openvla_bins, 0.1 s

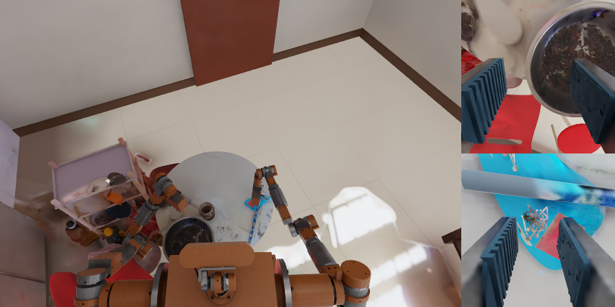R 144 256 1529, 2 55 83, -17 82 -54, 26. L -272 256 1290, 2 55 83, 81 48 -33, 43. Camera 1470, -2 -55 -83

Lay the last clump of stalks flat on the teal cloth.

138 123 119 128 128 128 73 128 128 128 128 128 128 122
